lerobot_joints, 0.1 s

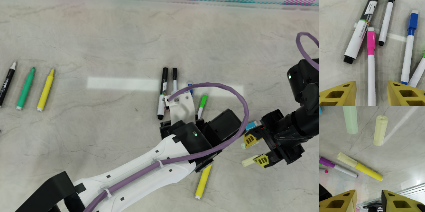R joints 7 108 81 -73 -26 64, 298 -198 97, -21 42 -88, -87 -50 -4, 26. L joints -53 132 102 -46 -35 -65, 371 -32 42, 57 18 -80, 29 -96 -1, 32. Camera 149 3 755, 35 1 -94, 4 -100 0
{"right_j1.pos": 6.8, "right_j2.pos": 108.0, "right_j3.pos": 81.4, "right_j4.pos": -73.2, "right_j5.pos": -26.4, "right_j6.pos": 63.8, "right_grip.pos": 28, "left_j1.pos": -53.3, "left_j2.pos": 132.3, "left_j3.pos": 102.4, "left_j4.pos": -45.8, "left_j5.pos": -34.7, "left_j6.pos": -65.2, "left_grip.pos": 34}

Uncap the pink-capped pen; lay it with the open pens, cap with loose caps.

{"right_j1.pos": 6.8, "right_j2.pos": 108.0, "right_j3.pos": 81.4, "right_j4.pos": -73.2, "right_j5.pos": -26.4, "right_j6.pos": 63.8, "right_grip.pos": 28, "left_j1.pos": -53.3, "left_j2.pos": 132.3, "left_j3.pos": 102.5, "left_j4.pos": -46.0, "left_j5.pos": -34.7, "left_j6.pos": -65.2, "left_grip.pos": 35}
